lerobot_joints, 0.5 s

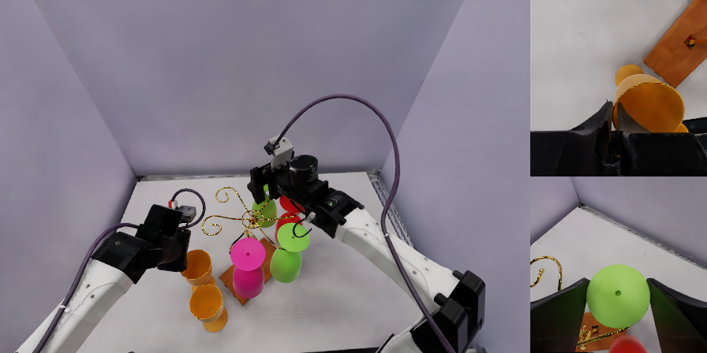R joints 35 93 89 -11 -1 2, 410 -7 341, 78 58 -25, 59 -81 -4, 74. L joints -22 69 67 -59 -6 -11, 247 216 198, 49 -8 -87, -17 -99 -1, 5. Camera -51 6 831, 69 -3 -72, -5 -100 0
{"right_j1.pos": 34.6, "right_j2.pos": 92.6, "right_j3.pos": 89.4, "right_j4.pos": -11.0, "right_j5.pos": -0.9, "right_j6.pos": 2.3, "right_grip.pos": 94, "left_j1.pos": -22.1, "left_j2.pos": 68.7, "left_j3.pos": 67.5, "left_j4.pos": -59.4, "left_j5.pos": -6.2, "left_j6.pos": -10.7, "left_grip.pos": 7}

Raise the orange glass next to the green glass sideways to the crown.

{"right_j1.pos": 34.6, "right_j2.pos": 92.6, "right_j3.pos": 89.4, "right_j4.pos": -11.0, "right_j5.pos": -0.9, "right_j6.pos": 2.4, "right_grip.pos": 100, "left_j1.pos": -22.1, "left_j2.pos": 68.7, "left_j3.pos": 67.5, "left_j4.pos": -59.4, "left_j5.pos": -6.2, "left_j6.pos": -10.7, "left_grip.pos": 0}
